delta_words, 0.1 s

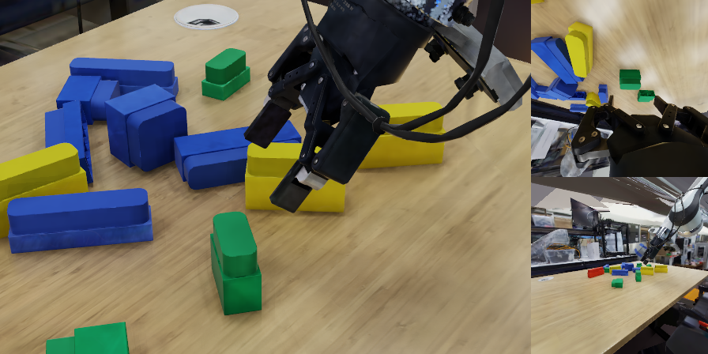R 1 350 549, -55 82 -12, 22 1 -98, 88. Camera 464, 0 54 84, 100 0 0

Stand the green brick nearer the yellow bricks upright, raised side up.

R away 1 tipaway 0
